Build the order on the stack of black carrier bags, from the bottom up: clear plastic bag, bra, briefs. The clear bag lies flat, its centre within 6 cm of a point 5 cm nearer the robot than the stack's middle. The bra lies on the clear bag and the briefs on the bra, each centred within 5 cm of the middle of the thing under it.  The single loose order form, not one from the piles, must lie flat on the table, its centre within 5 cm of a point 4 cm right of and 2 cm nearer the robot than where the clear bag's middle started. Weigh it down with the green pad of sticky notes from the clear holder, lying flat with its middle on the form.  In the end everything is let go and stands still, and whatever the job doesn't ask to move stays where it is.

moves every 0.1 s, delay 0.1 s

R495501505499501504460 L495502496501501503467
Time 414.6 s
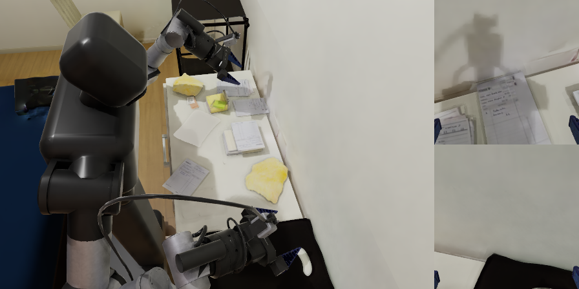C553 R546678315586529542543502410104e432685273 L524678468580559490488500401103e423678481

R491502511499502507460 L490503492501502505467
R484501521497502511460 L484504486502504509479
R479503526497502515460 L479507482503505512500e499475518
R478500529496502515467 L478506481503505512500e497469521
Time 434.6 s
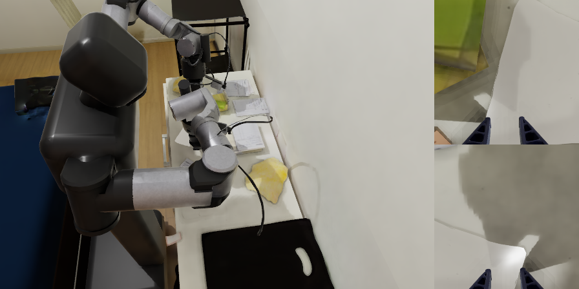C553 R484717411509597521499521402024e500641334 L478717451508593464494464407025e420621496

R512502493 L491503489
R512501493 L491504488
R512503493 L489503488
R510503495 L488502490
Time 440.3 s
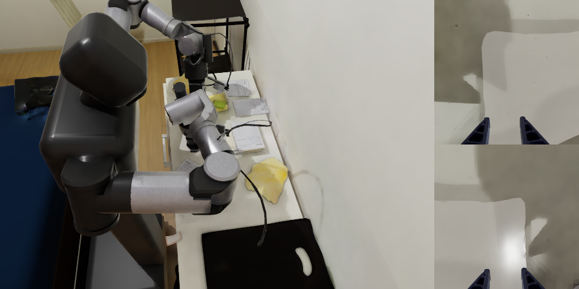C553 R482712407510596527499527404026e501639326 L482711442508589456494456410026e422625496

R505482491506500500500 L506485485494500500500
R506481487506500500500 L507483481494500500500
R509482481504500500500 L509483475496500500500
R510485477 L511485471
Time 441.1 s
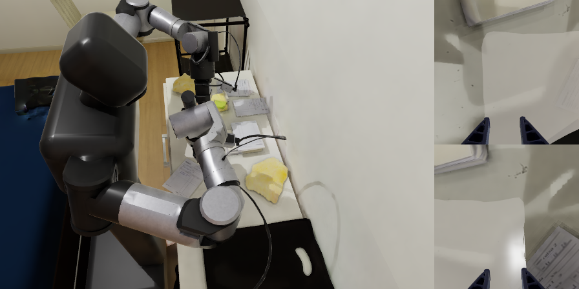C553 R490701389509594532498532405026e500635303 L489700424508586450494451413026e432633495

R511491473 L510490467
R510492473501499500500 L509492467
R509493471 L509494465
R509495471 L509495465498501499500
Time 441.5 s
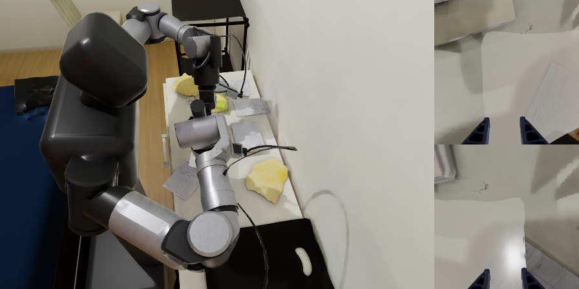C553 R494698376509594531499532405026e495632290 L494697412509586449494450414026e443639491

R508497472 L508496466e525517486
R508498472 L507498465499501499500e525517484
R508499471e478500470 L507498465
R507499471e477500471 L507499465498501498500
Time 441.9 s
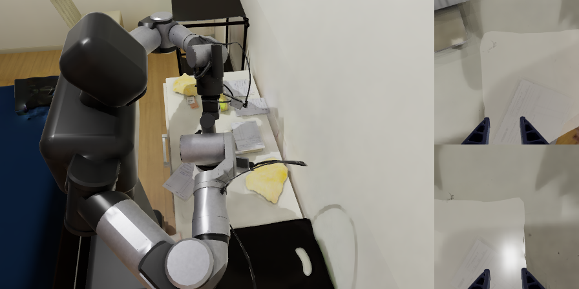C553 R498697362509594532500532405026e486630275 L497696397510585449493449414026e454645484

R507499470 L507499464
R507499471 L507499464
R507500471 L507499465
R507500471 L508499465
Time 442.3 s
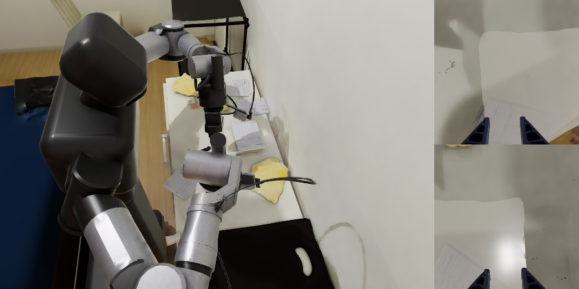C553 R501697348509594532500532405026e476626266 L500696383510585448492448415026e464648476

R508500471502500500500 L508499465498500499500
R508500471 L508498465e519510474
R507500471 L508498464e519510472
R507499471 L508498464498501499500
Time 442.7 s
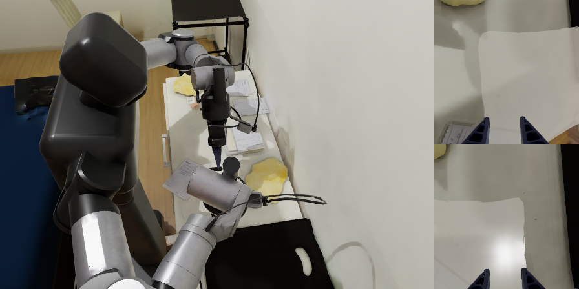C553 R504698336509594532501533405026e467621260 L503696372511584447492448415026e471650467

R508499471 L508498464
R508500471 L508498464
R508501470 L508499464499500498500
R507501470 L508499464
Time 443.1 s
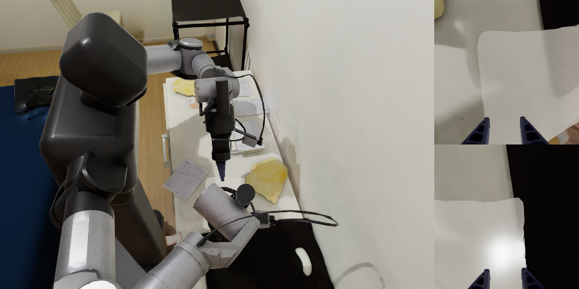C553 R508697323510594533501533405026e459616257 L506696358512584447491448415026e477651455

R507503471 L507501464
R507504471 L508502465498500499500
R507507471501500501500 L508504465e506508470
R507508471 L509506465e505508469
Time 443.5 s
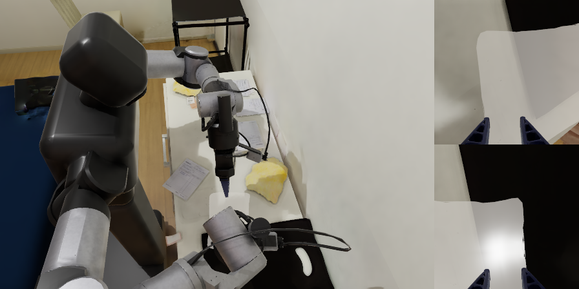C553 R511699310510594533502533405026e455612257 L509698345513583446490447416026e481652443

R507511472 L508508466498500499500
R507513473 L509509467
R506515475 L509512468
R506517476 L509514469498501499500
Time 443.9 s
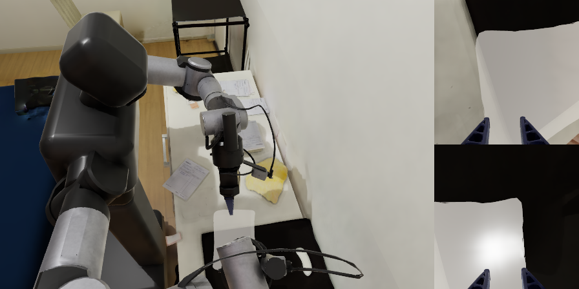C553 R515703297510594532502532405026e454613256 L512702333513583445490446416026e482654432

R503511488 L506509481
R502511491 L505509485
R502513490 L506511483
R501515489 L504512482e501495484
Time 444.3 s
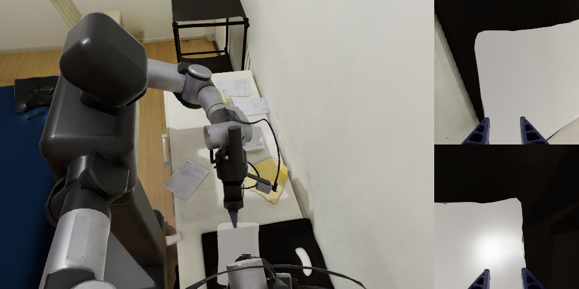C553 R517709289510594532501532405026e456616256 L515708325513582444489445417026e482655425

R500509496 L503506489e502491492
R499509500 L503506493
R498510501 L502508494
R497511501 L501509494
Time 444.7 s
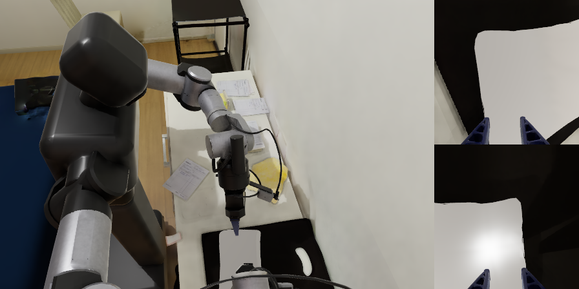C553 R518712287510594532501532405026e457618256 L516710323513582444489445417026e482654422

R498509501 L501507494
R498508502 L501506494e501495497
R497507502 L501505495e502493497
R498507503 L502504496
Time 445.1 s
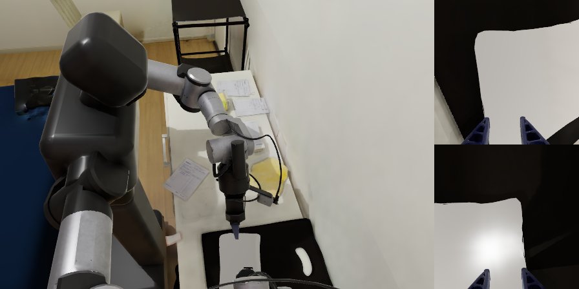C553 R518715286510594532501532405026e458619256 L516713321513582444489445417026e482654420

R498507503 L501504496
R497507503 L500504495
R497505503 L500502496
R496505504 L499501496
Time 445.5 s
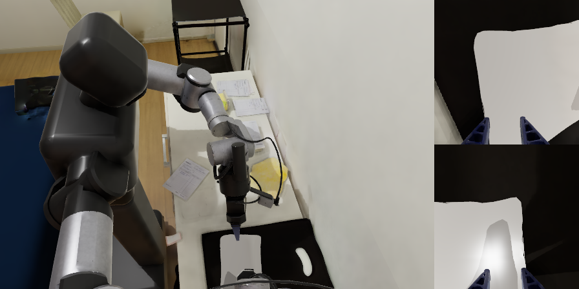C553 R519715286510594532501533405026e458620256 L517715321514582444489446417026e482653420

R496505504 L499500496
R495505504 L499500497
R495504504 L499500497
R495504504 L499499497
R495504504e499506498 L499499497
R495504504e499506498 L499499497
R495505505 L499499497
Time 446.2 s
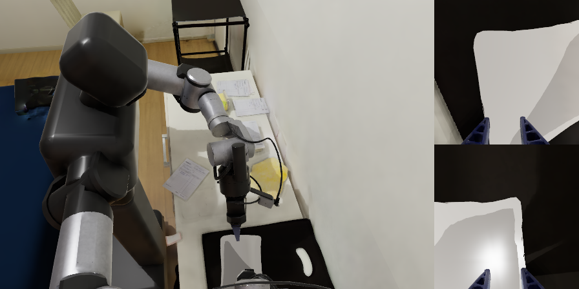C553 R519715285511594533501533406026e458621256 L517715321514582444489445417026e482653420

R495505505 L499499497
R495504504 L499499497
R495503503 L499499498
R495502501 L499498500
R495501498 L499499503
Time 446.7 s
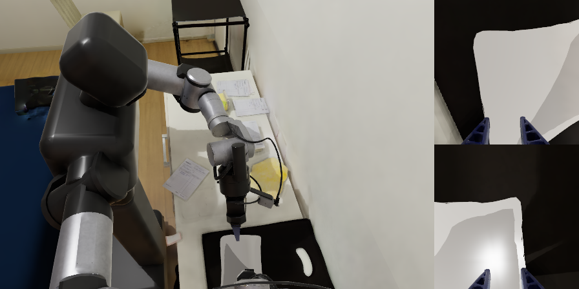C553 R519715285511594533501533406026e457621255 L516715321514582444488445417026e482653420

R496501495 L499500506
R496498495 L500495506e503491507
R497494496 L501490505e504487505
R498486497 L503484503
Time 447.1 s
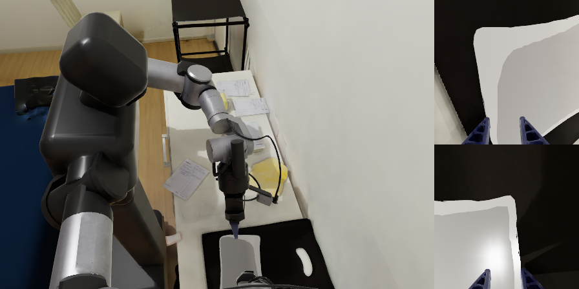C553 R518714284509594534501534406025e457620255 L516711322513581443488444418026e483651423

R498480498 L501482502
R508481509499495498500 L494486507503505497500
R517485520498490497500 L487493512505511495500
R522486527499488497500 L483498514506513494500
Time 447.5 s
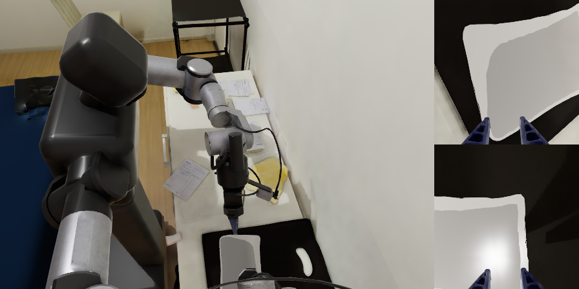C553 R522707287509594533508532406025e459620256 L513706324511583445480447417026e484647424

R523486525499489496500 L483499514506513494500
R523486524498490496500 L483498514506514495500
R521486524498489496500 L483498514506514495500
R520486526498489496500 L484498514505513494500
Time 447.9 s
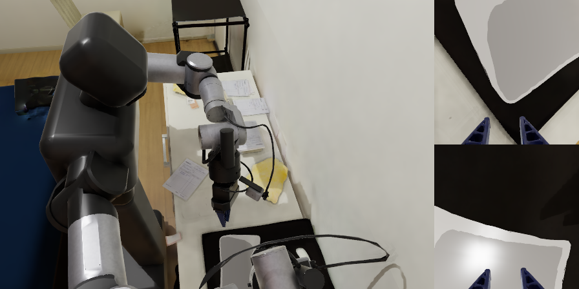C553 R531702298509594532525529408025e467626259 L505705329507586449460456420026e485644427

R519488527498489496500 L483498514505513494500
R516490530498488496540 L483499515506514494500
R513491531498488497540 L483500515506514495500
R508494533498488497540 L483501515506513495500
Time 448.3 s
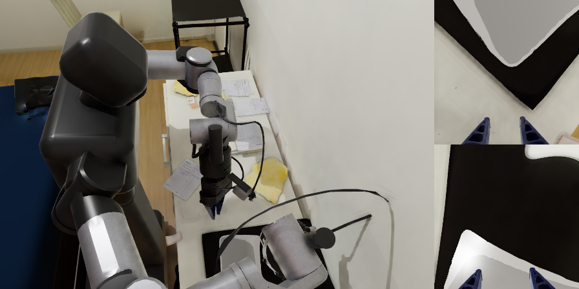C553 R538697310510595531542524412058e476630265 L497704335504589454441465427026e485641429

R505497534498488497540 L484502515506513494500
R500499534497488497533e515511514 L484502514506514494517
R499500534497489497517e515511515 L485503515506514494517
R499498536498489497500 L484504515505514494510
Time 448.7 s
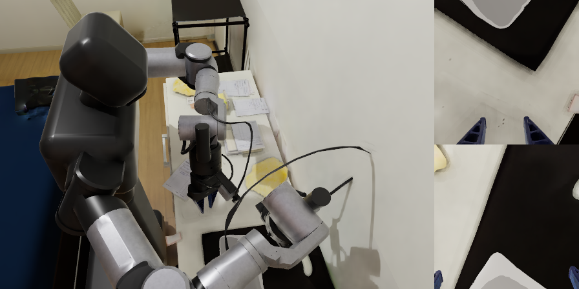C553 R540696324510595529557519420102e483633271 L490705340503592461425476438041e485638431

R500498535498489496500 L484505515505514494500
R499500535498488496500 L485506515506513494500
R499500534498489497500 L486507515506513494500
R499500534497489497500 L487507515506514494500
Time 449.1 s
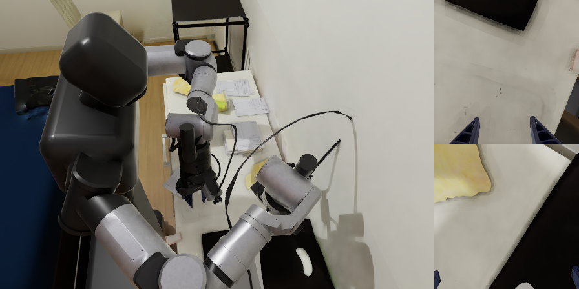C553 R541695339511595529570513429103e489635279 L482707346503594467413486453042e485636431

R499500534497489497500 L487507515506514494500
R499500534497488497500 L489507513505514494500
R500500533497488497500 L490508513505514494500
R500500530497490497500 L492508512505510495500
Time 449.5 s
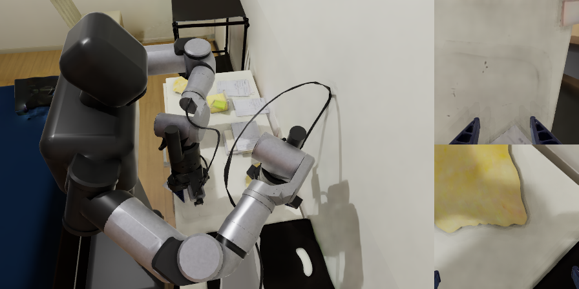C553 R541694353511595528581507442103e495636288 L477709351504596473404496471042e485635431

R500501525498492497500 L493507510504507497500
R500501519498493498500 L494506507503506498500
R500501510498496499500 L498504504501504498500
R499501508498497499500 L499506504
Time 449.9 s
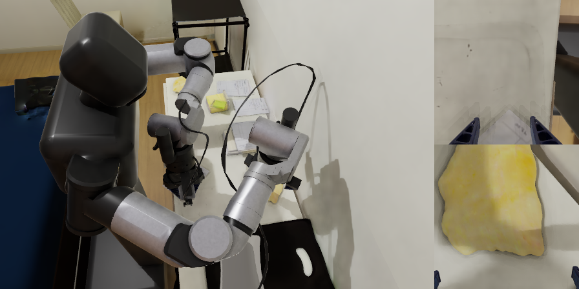C553 R541693362512595527586503450103e498636295 L474712354505597476402500479042e485635431

R499502508498497499500 L499508504
R499502509499497500500 L499509505
R500502506499497500500 L500508504
R500502505 L501506503
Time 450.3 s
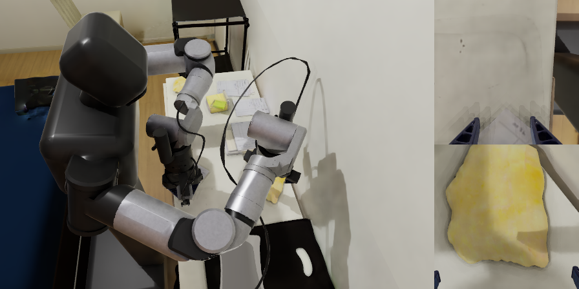C553 R541693366512595527588502453103e499635299 L473715355505597476402500480042e485636431

R499502504498498499500e501494504 L500505502
R499502503e501493503 L501505502
R499501503499498500500 L500505503
R500501503 L501505503
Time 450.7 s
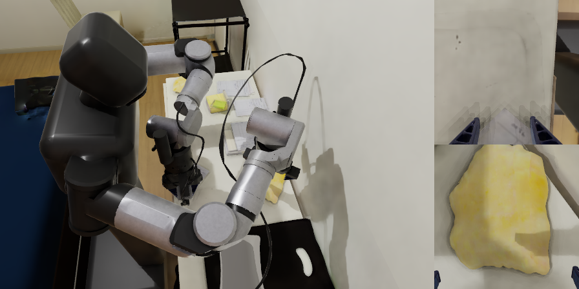C553 R542693368513596527590500455103e500634300 L473716355505597476402500480042e485637432

R499502503 L501504502e500508501
R499502500 L501503501e500507501
R499502499
R499502499
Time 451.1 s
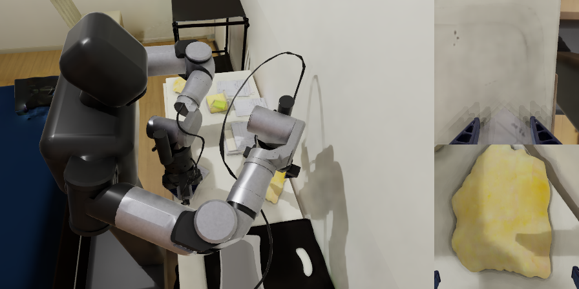C553 R542693369513596527590501456103e500634301 L473717356505597476402500480042e485638433

R499502499
R499503499
R499502499
hold
hold
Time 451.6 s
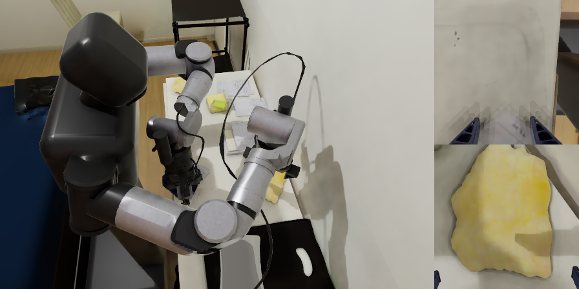C553 R542693369512596526590501456103e500634301 L473717356505597476402500479042e485639433

hold
L501501500
L501503500
L501505501
L500506501
L499505503
L499504505
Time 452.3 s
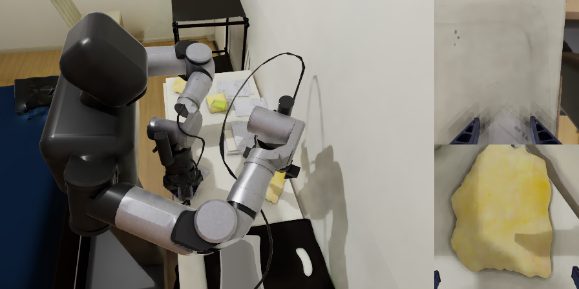C553 R541694369512596526590501456103e500634301 L473718356506597476402501480042e485639433

L499502509
L499501513
L500501518
L500501519
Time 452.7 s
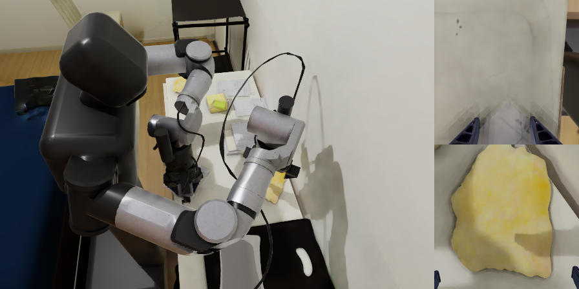C553 R541694369512596526590501456103e500634301 L474718361506597476402501479042e484639438

L501501521
L501500524
L501502526
L500503525
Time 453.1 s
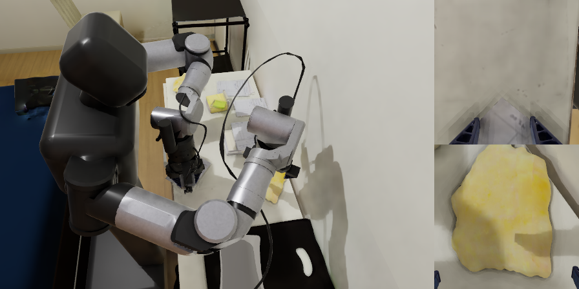C553 R541694369512596526590501456103e500634301 L474718369506597476402501479042e483638446

L501505526
L502505536e486505537
L501505535e486506534
L499507534e486505529
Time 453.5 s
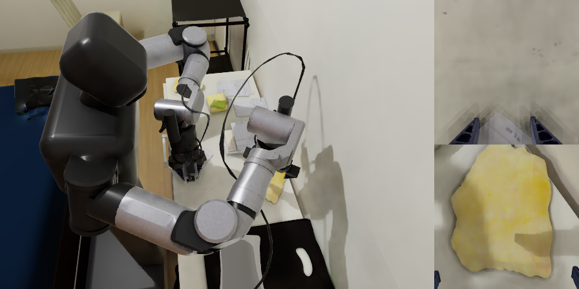C553 R541694369512596526590501456103e500634301 L476718376506596474402501481042e478638458

L500505537502498501500
L501510551503499501500e476502545
L499508541503499502500e478503535
L497506535503499502500
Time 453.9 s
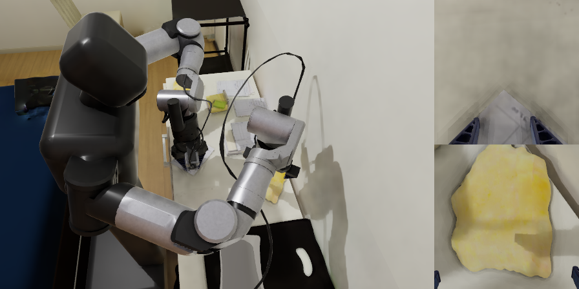C553 R541694369512596526590501456103e500634301 L477717383507596473402502480042e473637467

L498508551504499502500e471498539
L498505539503498502500e476500529
L496507533503500502500e480502522
L497505525502498502500
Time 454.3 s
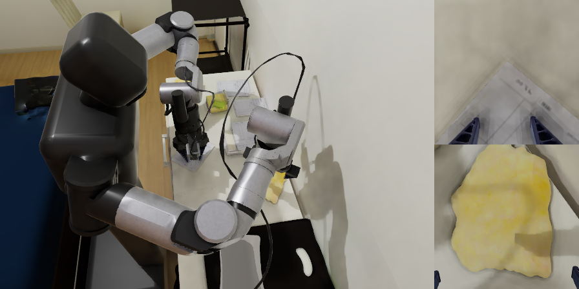C553 R541694369512596526590501456103e500634301 L478718396507596474402502480042e467636474

L496506525503499502500e485498515
L497504522502498502500
L497503515
L497502512
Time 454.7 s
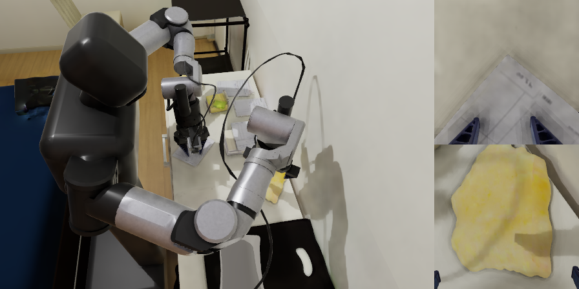C553 R541694369512596526590501456103e500634301 L478718401507597475402501479042e463635479

L497501511
L498500511
L499500509
L499500507
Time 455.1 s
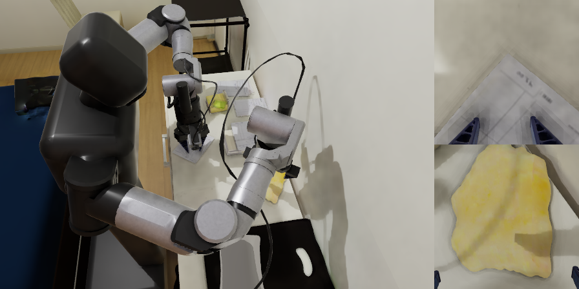C553 R541694369512596526590501456103e500634301 L478718405506597476402501479042e460633481

L499501506
L499501505
L499501503
hold
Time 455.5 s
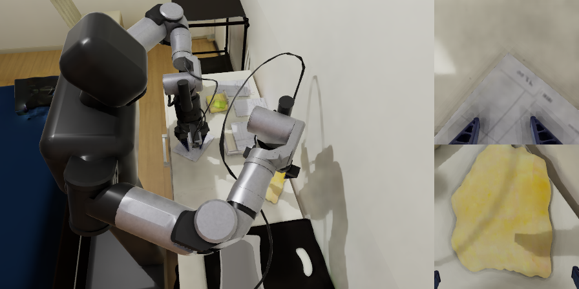C553 R541694369512596526590501456103e500634301 L478718407506597476402501479042e459633482

hold
hold
L500500500
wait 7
L501494503
L502488505
L507484512501494500520
L509484517501488501520
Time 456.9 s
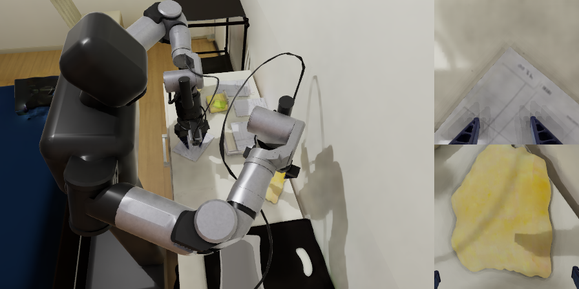C553 R541694369512596526590501456103e500634301 L478714409505597477403499476050e457630484

L512485522502484501511
L514485525502483501500
L514485526502483502500
L515485527502483502500
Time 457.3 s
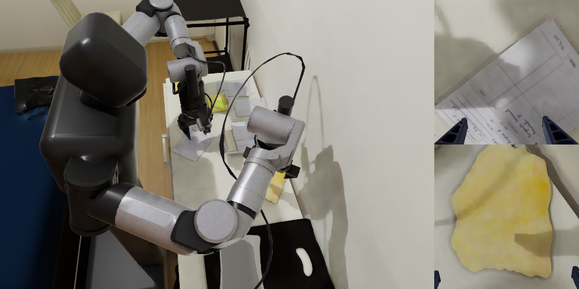C553 R541694369512596526590501456103e500634301 L482709419507598481411497454061e451625487

L515485527502483501500
L515484528502482501500
L514486528502482502500
L515488528502482502500
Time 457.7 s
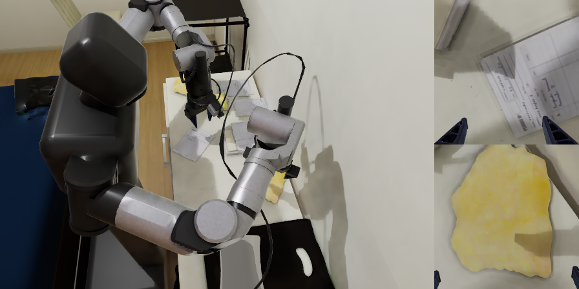C553 R541694369512596526590501456103e500634301 L488703430508599486426497433061e446621489

L515492529502482502500
L515494530502482502500
L514498531502482502500e495504503
L514500531502483502500e497506503
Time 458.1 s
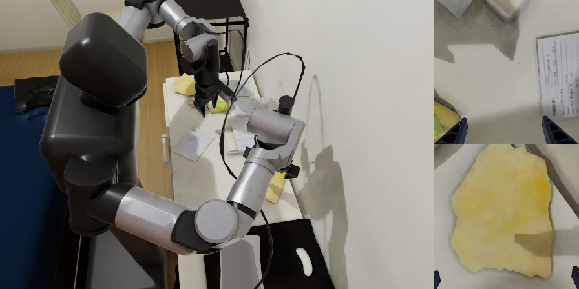C553 R541694369512596526590501456103e500634301 L493701442508599491445497417061e444620490

L513502528501484502500
L512502523501486502500
L508502519501489502500
L504502510501494501500
